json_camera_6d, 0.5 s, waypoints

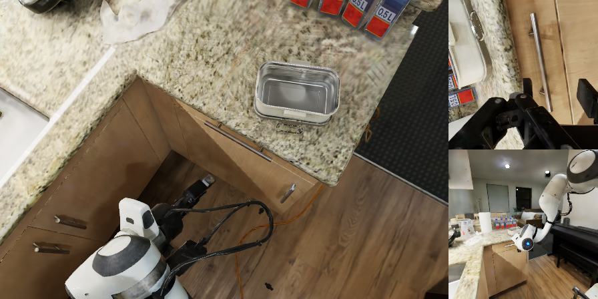R -42 82 806, 58 -48 65, -40 52 75, 45. Camera 794, 0 -32 -95
{"arm": {"position": [-0.042, 0.082, 0.806], "rotation": [0.704, 0.701, -0.111, -0.404, 0.524, 0.749], "gripper": 0.045}}

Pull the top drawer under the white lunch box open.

{"arm": {"position": [0.018, 0.005, 0.913], "rotation": [0.851, 0.496, -0.174, -0.175, 0.579, 0.797], "gripper": 0.045}}
